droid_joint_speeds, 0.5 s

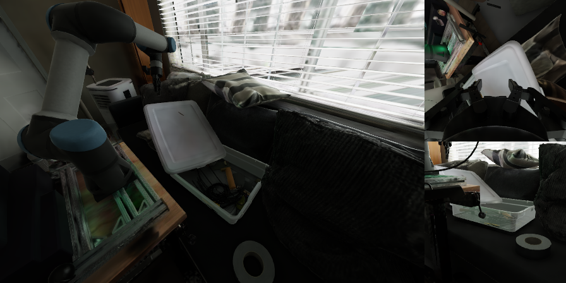R joints -146 -46 61 -71 -96 -109, 455 437 579, -40 -38 -83, 46 70 -55, 64. Camera 40 -546 905, 53 59 -61, 72 -70 -6

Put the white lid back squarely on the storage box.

[0.14, 0.06, -0.09, 0.06, 0.00, -0.04, 0.25]
